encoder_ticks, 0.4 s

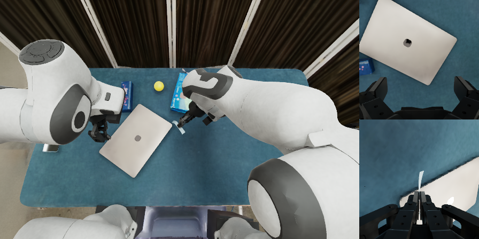R joints 18 18 2 -129 46 127 72, 425 20 95, -32 50 -80, -64 51 58, 2. L joints 0 -40 0 -154 -1 113 44, 327 246 298, -2 -2 -100, -100 -2 2, 85. Camera 140 12 871, 37 2 -93, 10 -100 2
2258,2258,2066,583,2572,3496,2867,2,2046,1596,2053,294,2037,3335,2553,85

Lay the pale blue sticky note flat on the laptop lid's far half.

2303,2363,2136,667,2761,3571,3029,0,2046,1596,2053,294,2037,3335,2553,85
